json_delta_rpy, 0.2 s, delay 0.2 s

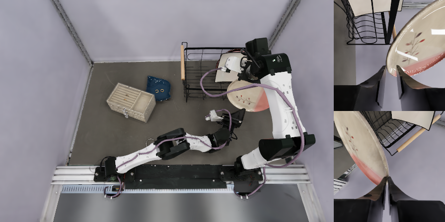R 325 -343 332, 52 -25 -82, 74 -35 57, 5. L 280 -329 130, 90 -40 18, -14 11 98, 22. Camera -160 18 946, 48 3 -88, 0 -100 -3

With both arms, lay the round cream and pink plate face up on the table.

{"right": {"grip": 0.00}, "left": {"position": {"x": 0.5, "y": -0.4, "z": 0.1}, "rotation": {"roll": -0.2, "pitch": 0.1, "yaw": 0.0}, "grip": 0.27}}
